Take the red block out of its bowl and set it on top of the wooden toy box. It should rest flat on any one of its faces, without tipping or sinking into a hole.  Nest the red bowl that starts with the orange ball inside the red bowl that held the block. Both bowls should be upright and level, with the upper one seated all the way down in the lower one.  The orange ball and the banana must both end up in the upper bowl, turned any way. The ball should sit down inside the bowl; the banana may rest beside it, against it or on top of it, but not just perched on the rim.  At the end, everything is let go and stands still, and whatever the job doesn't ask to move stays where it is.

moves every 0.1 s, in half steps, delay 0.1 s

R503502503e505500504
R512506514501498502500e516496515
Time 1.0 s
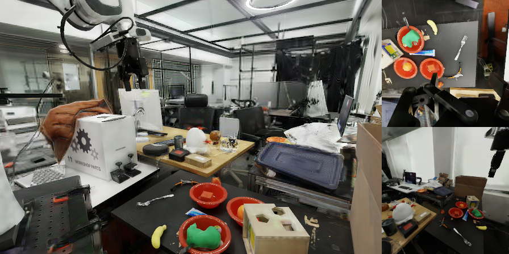C512 R450505424511599500423508563088e373409331

R529514530501496504500e536494532
R550524549503492505500e563492555
R576538567504490507500e589492577
R598556582505488510500e616498600
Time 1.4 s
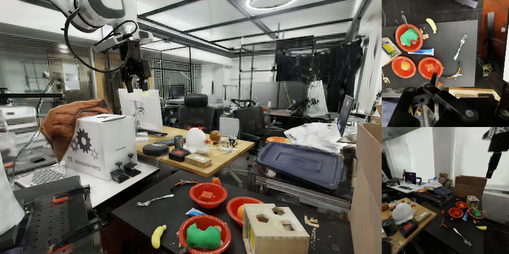C512 R452507427510600501422507562088e377408334

R621576591505486512500e640508618
R636600596502486513500e657524631
R649624595503486511500e671544640
R656650593503484511500e676568643
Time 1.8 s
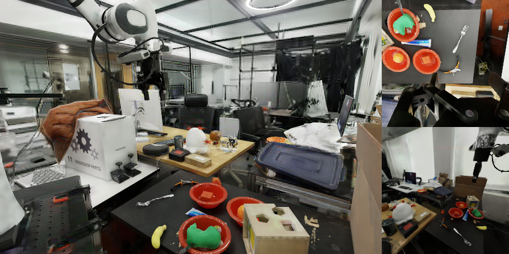C512 R467517437505600504418502558088e393409348

R658674586502484509500e676592641
R660694574502484509500e674616635
R657712556500486506500e665636623
R649724539501486504500e655654610
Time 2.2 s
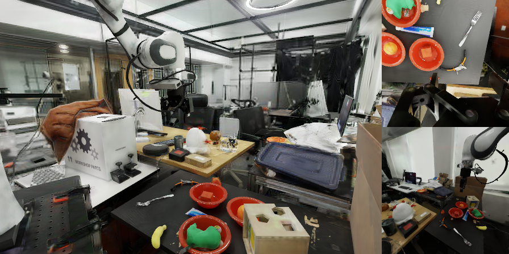C512 R490547446500600504414498551088e419423368

R637728523499486502500e639664594
R623726508498486499500e620670580
R607716497499486498500e600670564
R591700490499486498500e581662550
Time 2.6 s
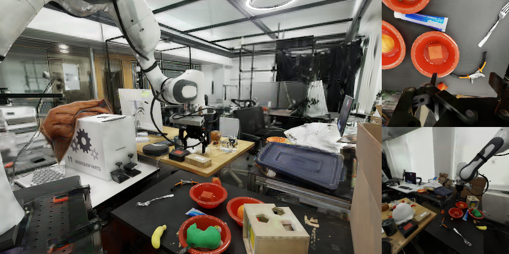C512 R504577445498600502412497547088e435441379

R576678485499486496500e564648538
R561648485499488496500e548628527
R549612490499490496500e532604518
R540572500501492496500e519572512
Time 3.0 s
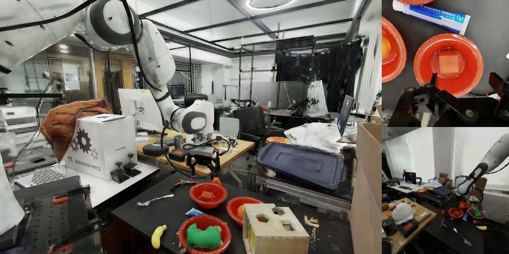C512 R512605440498600499409499542088e445461385

R533534508501494496500e510542507
R526508512
R522494511
R519492508
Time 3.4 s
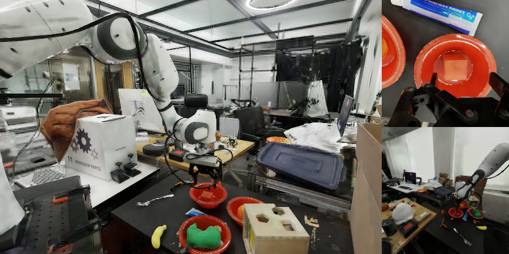C512 R515612439499600499408499540088e447468386

R515494507
R511496503
R510498503
R506500500
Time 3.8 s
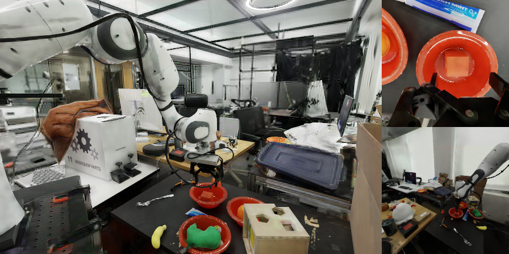C512 R516611440500600499408500539088e447469386

hold
hold
hold
hold
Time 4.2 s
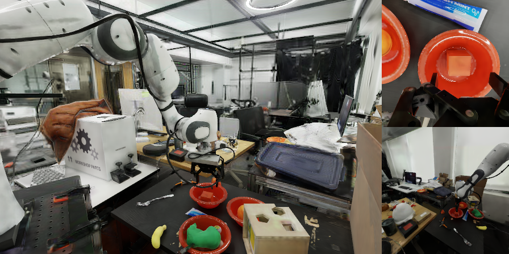C512 R517612440500600499408500539088e447469386

hold
hold
hold
R506520506500498500483
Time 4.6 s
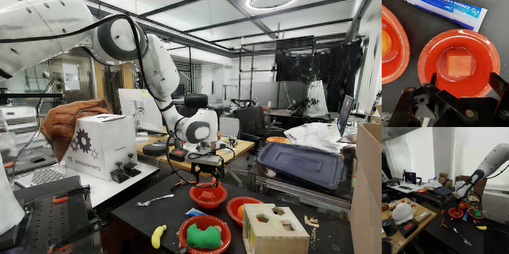C512 R517612440500600500408500539088e448470386

R515544513500496500483
R513562512500496500481
R512572510500496500491
R508568507
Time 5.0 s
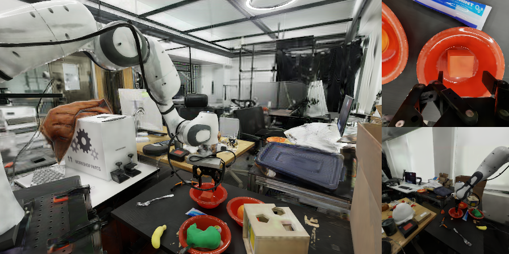C512 R518616441499600499407500537068e448474386

R508548507
R508536507
R508526507
R507524504
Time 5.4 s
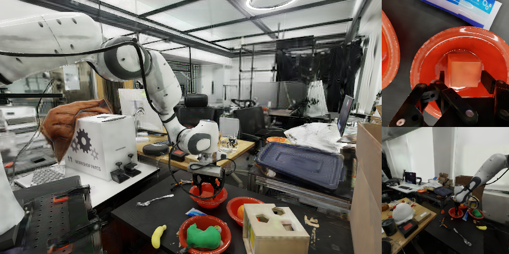C512 R518625441499600499407499537066e449481387

R505522504
R503520503
R502514501
R499508498
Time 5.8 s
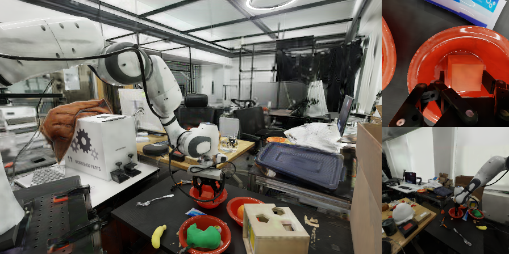C512 R517627441499600499407499537066e449484387

R497502497
R494500494
R495500494
R495500496
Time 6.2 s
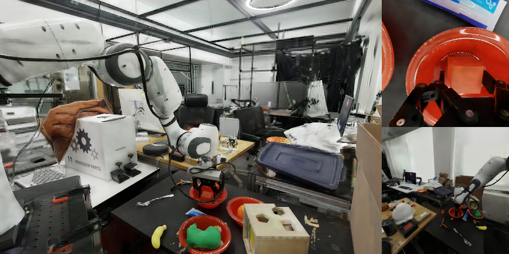C512 R517628441498600498407499537066e449484387

R497498497
R497498497
R497498497503500497460
R497498497503500497460
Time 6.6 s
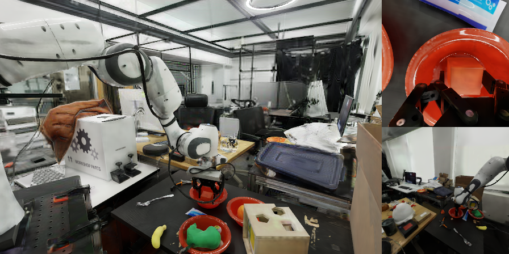C512 R517628440498600498407499537064e449484387

R497496497502500499460
R497494497501500498460
R497492497500500500460
R497492497500500500460
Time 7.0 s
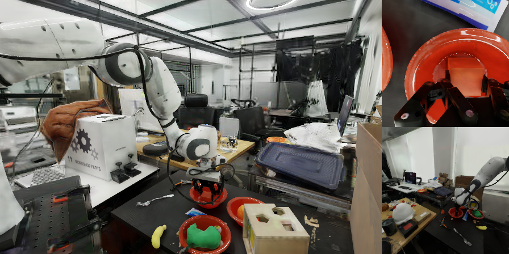C512 R517629440500600500407500537049e449484387

R497494497500500500460
R498494499
R500494500
R502496501
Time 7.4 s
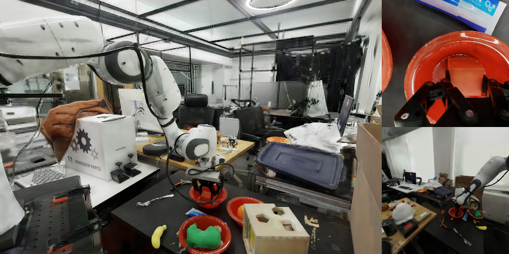C512 R516628440500600500407500537048e449483387

hold
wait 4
R493482496
R485460489
R485424489
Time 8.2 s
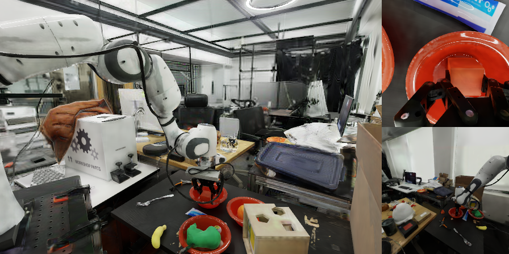C512 R516627440500600500407500537048e449481387

R489390488
R502378473
R512376453
R518400432
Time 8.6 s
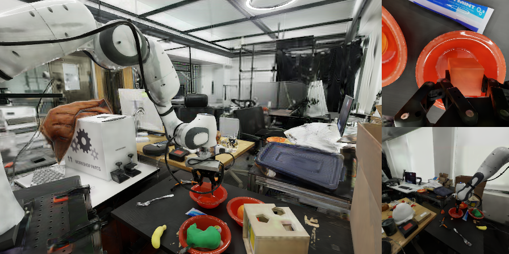C512 R517614439502600501407501537048e448471385

R524422422496498505490
R526440420496498505490
R527450425496498505490
R528452429
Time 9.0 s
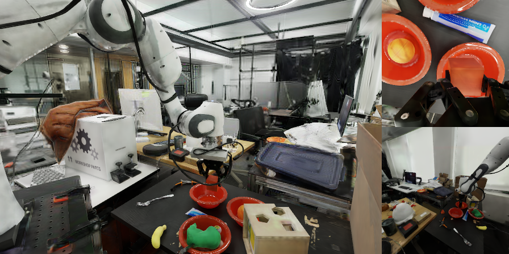C512 R524601427501600500407501537048e449459378

R529452433
R531448434
R531448434
R533450433
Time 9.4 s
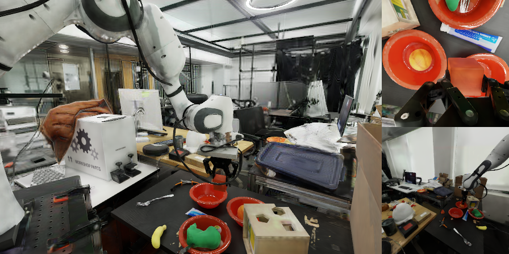C512 R529596418501600500407501537048e450455373

R535452433
R535460431
R538466430
R540476429
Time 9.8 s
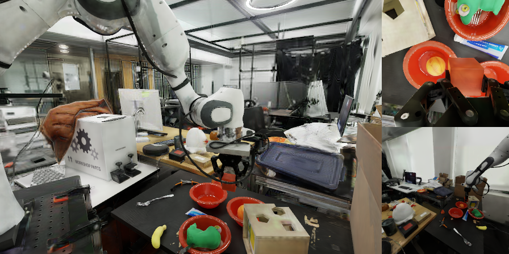C512 R536589407501600500407501537048e451451368

R544484430
R550490432
R556494433
R560498435
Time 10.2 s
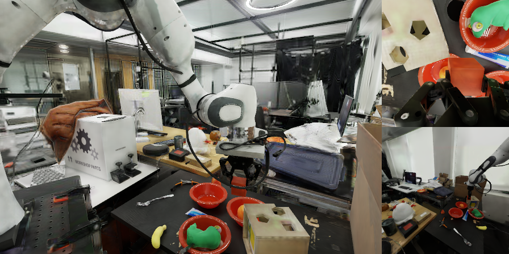C512 R542587395501600499407501537048e452450362

R563502436
R565508436
R569512437
R569514437
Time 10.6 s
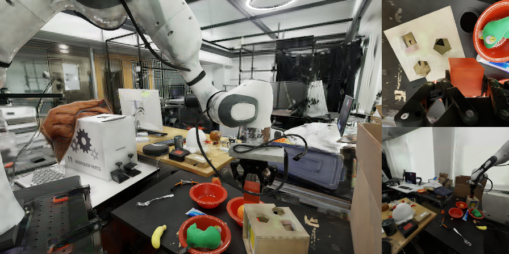C512 R550585381501600499407501537048e455452356

R571516438
R570532454
R569546471
R557554492
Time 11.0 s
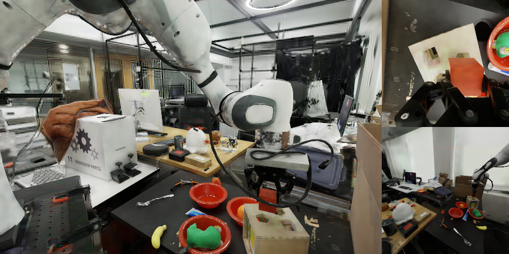C512 R557586372500600499407501537048e458456352

R544556507
R528542513
R515528513
R507514511
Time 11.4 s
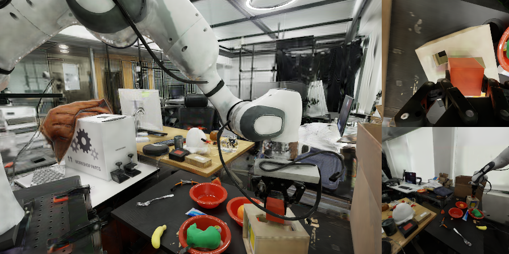C512 R560592370500600499407501537048e461463352

R503506509
R505506510502500501519
R505506510502500501520
R505506510502500501520
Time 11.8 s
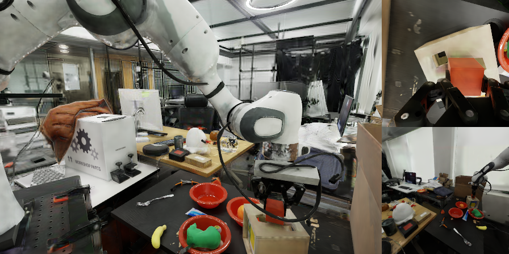C512 R560592370500600499407500537052e461464352

R505506510502500501513
R505506510
R505506510
R505506510
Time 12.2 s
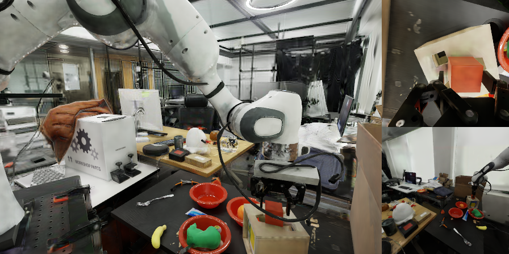C512 R560592370500600499407500537068e461464352

R506506508
R505504506
R504504501
hold
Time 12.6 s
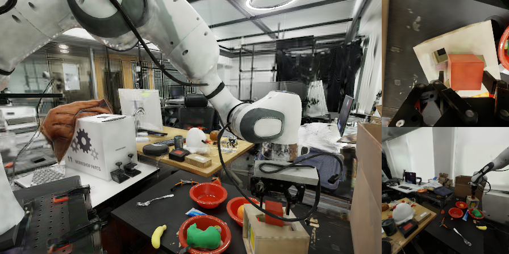C512 R561593372500600500407500537068e461464352

hold
R485468493
R471438491
R469408491
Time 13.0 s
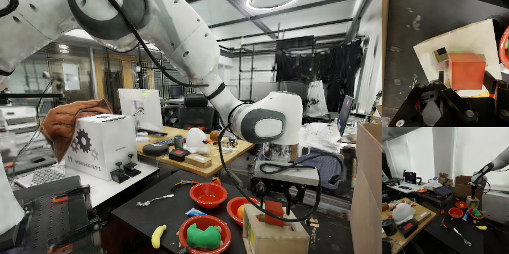C512 R561593372500600500407500537068e461464352

R467384490
R467404490
R465434491
R465468491
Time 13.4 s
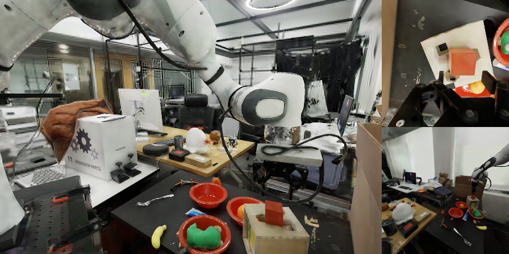C512 R562580372501600500407501537068e459457352

R467490490
R471496491
R477494493
R481490494
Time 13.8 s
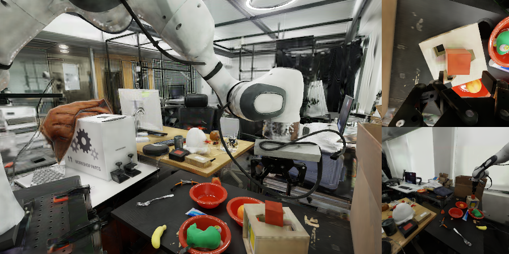C512 R559579372500600500407500537068e457454351

R485492495
R491496495
R497500497
R500504500
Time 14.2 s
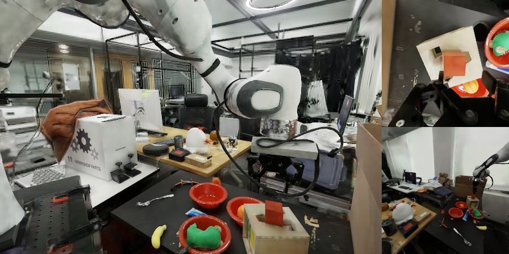C512 R557577371499600500407499537068e456452351

R502506501
R504504501
R506502502
R506502502
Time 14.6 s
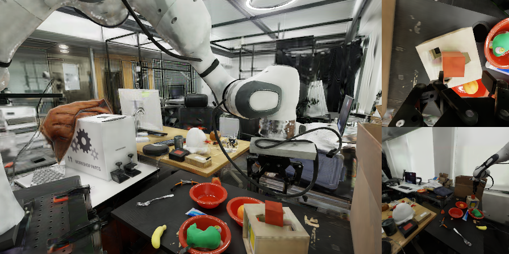C512 R557577371500600500407500537068e456451351

R506502502
R506502502
R506502502
R506502500
R506502500
R504502499
R504502501
R502504501
R502504501
R502504501
R502504501
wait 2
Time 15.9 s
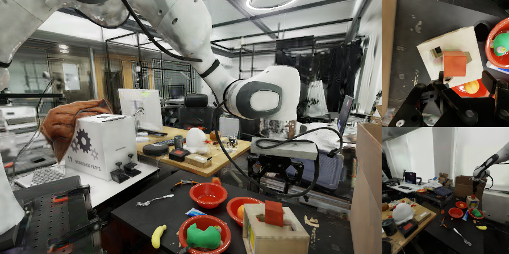C512 R558578371500600500407500537068e456452351

hold
hold
hold
R490506520499496498500
R482514538498492493500
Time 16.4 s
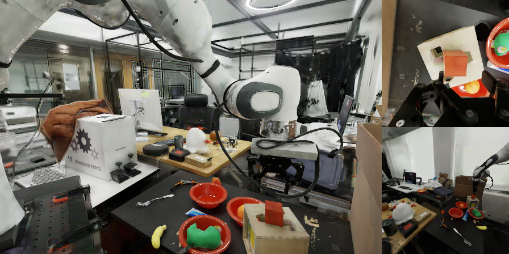C512 R558578371500600500407500537068e456452352

R472522558498488487494
R465528569496484484494
R458534569495484482493
R456534564493484481500
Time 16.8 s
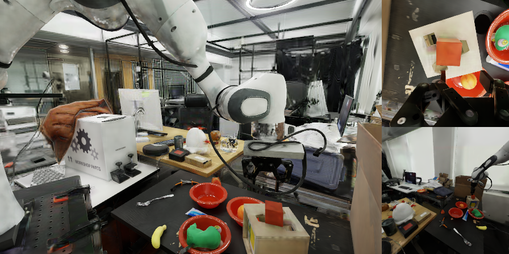C512 R556581381505600501405504531062e455452356

R452538554492484479495
R451540550492486479500
R450544548492486479495
R450548548494486479500
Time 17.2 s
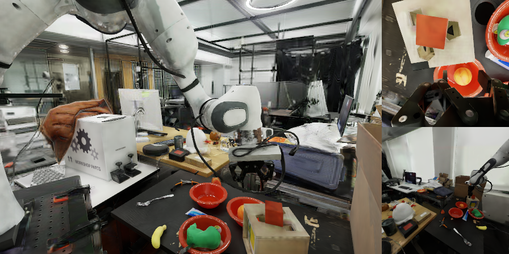C512 R550588391514599499404514522056e453452362

R452552548494486479494
R454554549494486479500
R454556549496486480494
R454554549496486480500
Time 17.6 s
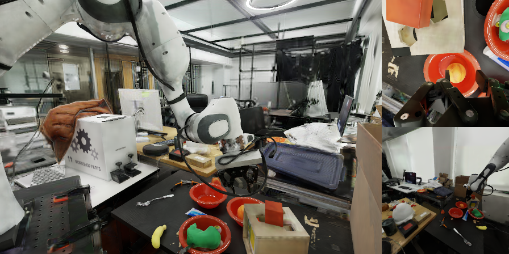C512 R544596400523597498404524514050e451455370

R463538533498490485500
R465532527498490487500
R468526522498492487500
R469524520500492487500
